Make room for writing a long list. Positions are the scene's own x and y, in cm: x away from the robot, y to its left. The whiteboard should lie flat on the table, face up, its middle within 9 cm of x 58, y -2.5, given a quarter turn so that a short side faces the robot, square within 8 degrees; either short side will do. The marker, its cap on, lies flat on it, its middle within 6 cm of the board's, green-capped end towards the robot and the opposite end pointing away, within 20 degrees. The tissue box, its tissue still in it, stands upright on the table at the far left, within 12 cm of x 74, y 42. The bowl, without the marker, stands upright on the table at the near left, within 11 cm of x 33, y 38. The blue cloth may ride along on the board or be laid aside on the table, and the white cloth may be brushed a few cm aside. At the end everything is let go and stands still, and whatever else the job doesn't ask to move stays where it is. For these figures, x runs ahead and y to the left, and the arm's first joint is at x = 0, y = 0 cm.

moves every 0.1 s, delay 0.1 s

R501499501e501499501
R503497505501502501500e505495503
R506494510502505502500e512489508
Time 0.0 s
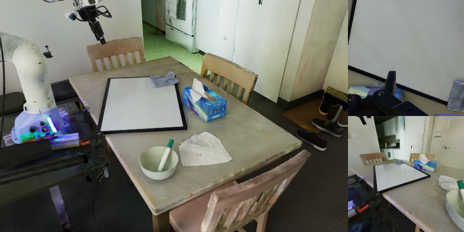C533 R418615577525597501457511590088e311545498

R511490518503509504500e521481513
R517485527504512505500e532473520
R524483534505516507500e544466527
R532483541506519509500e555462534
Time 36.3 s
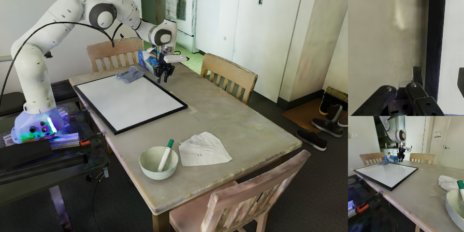C533 R483693633484598489419481444043e417573564

R498501499
hold
R501502502
R502501502
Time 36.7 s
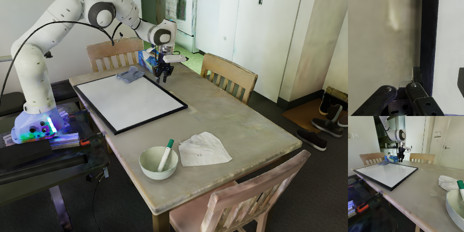C533 R482693632484598489419481444043e417573564

R502501502
R502501502
R502501502
R502501502
R502501502
R502507502
R501513502
R501519501
R500525500
R500521500
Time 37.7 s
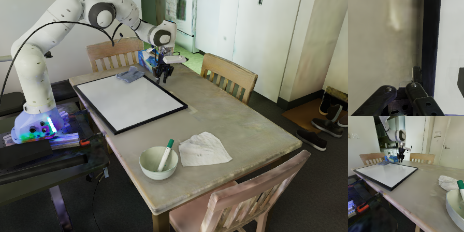C533 R482696632484598489419481444043e417574564

R501520501
R501518501
R502514501
R502513501
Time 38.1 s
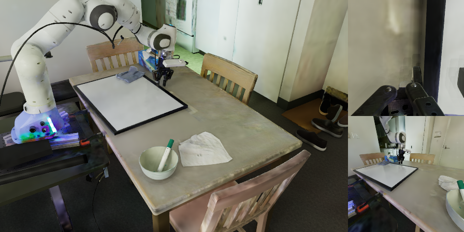C533 R481700632484598489419481444043e418575564

R502512502
R503513502
R503514502
R503514502
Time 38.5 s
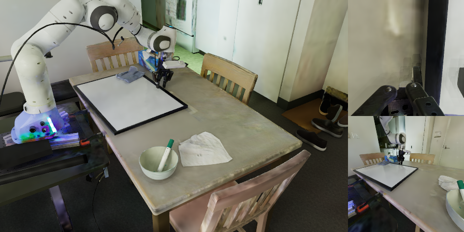C533 R481702632484598489419481444043e418577565

R503515502
R504512502
R504509502
R504507502
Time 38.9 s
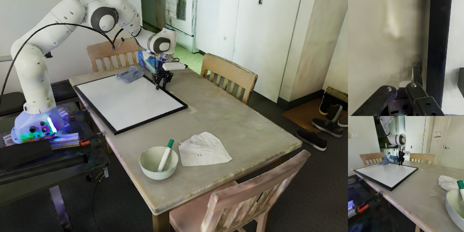C533 R481703631484598489419480444043e419577565

R505506503
R505506503
R505506503
R504506503
R504506502
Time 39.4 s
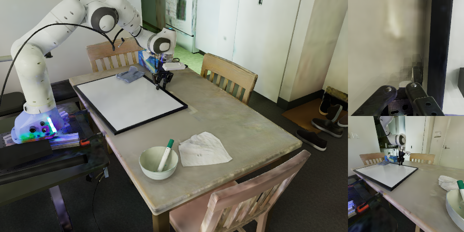C533 R481703632484598490419481444043e419578565

R503506501
R502506500
R501506499
R500506498
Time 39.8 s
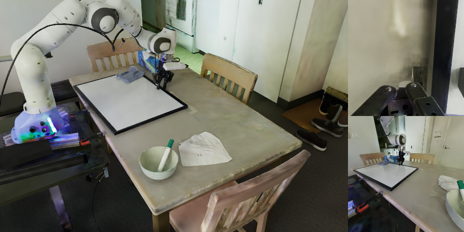C533 R482703633484598490419481444043e419578565

R500506498
R500506498
R500506498
R500506498
R500506498
R500506498
R500504498
R500502498
R500502498499500500460
R500502498499500500460
R500502498499500501461
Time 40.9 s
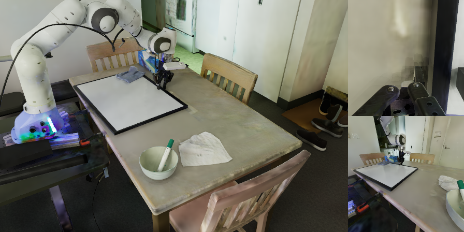C533 R482703633485598490419481444030e419578565

R498501497499500501470
R500500500500500500480
R500500500500500500480
R500500500500500500480
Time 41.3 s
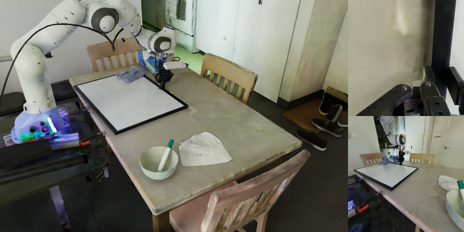C533 R482702633485598490420482443020e418578565

hold
R499493498
R497486496
R497479496501500499490
R497472496501500498490
R502469492502503497490
R506466487502505497490
R513468479502508497490
R518472472502511497490
R523475465502514498490
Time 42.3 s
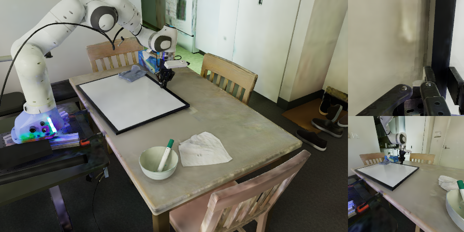C533 R487700630488599491417485446020e419577564

R525478462502516498490
R519479468502514499490
R519479470502514499490
R520479471502514499490
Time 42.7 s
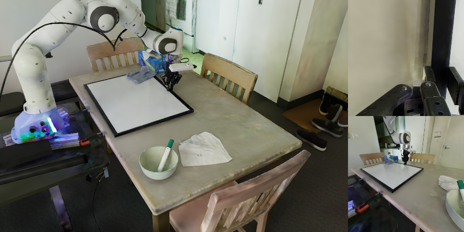C533 R496700620489599493412487454020e421576560

R516479476502512500490
R520478474502513500490
R524478473502514499490
R522478478502513499490
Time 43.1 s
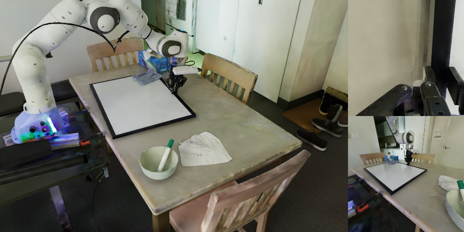C533 R503700611489599494409488461020e423576556

R526479477502514499490
R529481477503515499490
R523483483503513499490
R525484482503515500490
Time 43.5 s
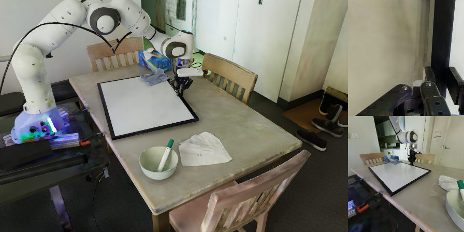C533 R511699603491599495405490470020e425577553

R527485481503517499490
R529484480502519499490
R530484480502520499490
R527484482503520499490
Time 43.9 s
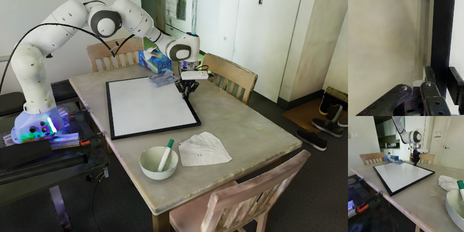C533 R520699594493600496402493482020e427580550

R524484484503521500490
R520483485503521500490
R518483486503521500490
R514481486502521500490
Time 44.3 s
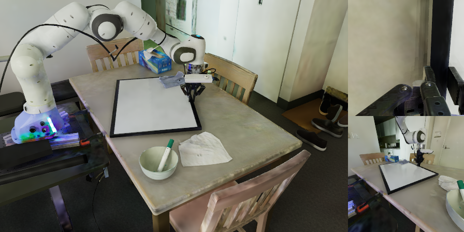C533 R526699588495600498400495494020e429582549

R511480485502521500490
R508480484502521499490
R506479482503522499490
R503479483503520499490
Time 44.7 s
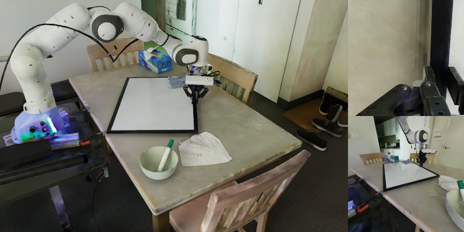C533 R530699582496600498401496511020e430582547

R500478484503519498490
R497479487503516498490
R494478490503514498490
R492482494503512499490
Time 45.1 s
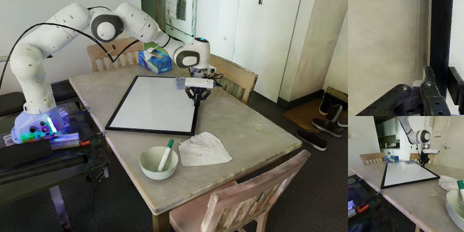C533 R532699578498600498402498519020e430582546

R491486497503510500490
R491491499503509500490
R492496500503508500490
R493493500502508500490
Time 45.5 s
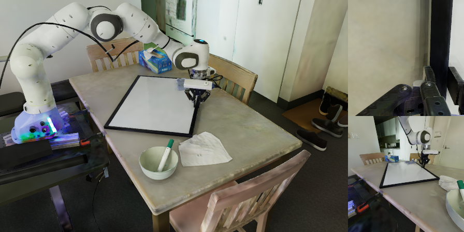C533 R531701577498600498402499521020e430582546

R494496501502507501490
R494499501502507501490
R494500501502507501490
R494500501502507501523
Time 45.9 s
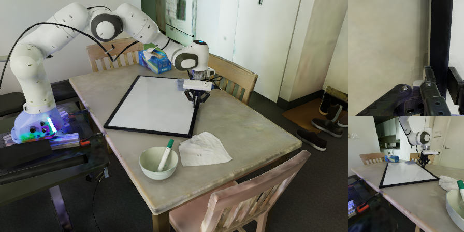C533 R531702577499600498402499521020e430582546

R494499501502507501523
R494499501502507501523
R494499501502506501514
R494498501502505501505
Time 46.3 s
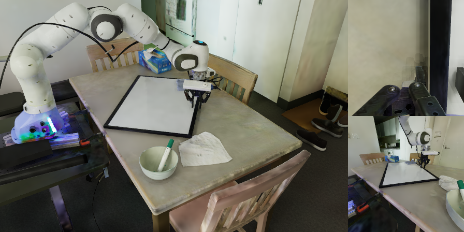C533 R531702577499600499403499525043e430582546

R495497500502503501500
R495497500
R495497499
R495497499
